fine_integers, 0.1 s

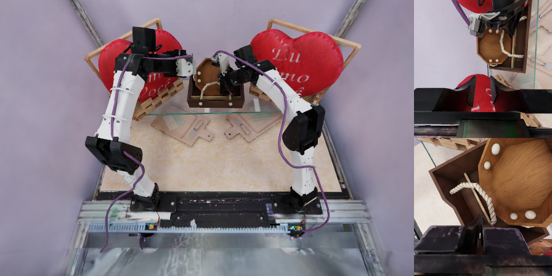R 461 7 223, 34 67 -66, 88 -48 -3, 0. L 449 159 382, 55 -67 -49, -65 2 -76, 34. Camera -135 38 863, 48 4 -88, 2 -100 -4
46082,669,22307,-21746,-12617,-9616,0,44929,15873,38190,-14906,21793,-15292,3387

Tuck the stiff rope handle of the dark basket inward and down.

47370,490,21260,-21786,-12621,-9934,0,44518,16100,38606,-14850,21755,-15259,3420
